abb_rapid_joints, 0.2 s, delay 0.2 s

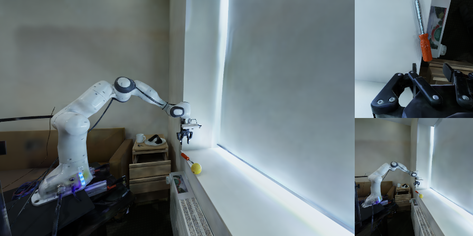R joints 5 43 -34 -87 27 122 -97, 652 -264 499, -1 0 -100, -85 52 1, 59. Camera -115 -781 835, 78 61 -13, 61 -79 0
MoveAbsJ [5.0,43.4,-34.4,-87.4,26.6,122.3,-96.6], vmax, fine, tool0;
g_MoveTo 58.7;

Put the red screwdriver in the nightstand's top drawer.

MoveAbsJ [1.0,46.9,-30.2,-90.2,28.0,129.8,-111.4], vmax, fine, tool0;
g_MoveTo 58.4;
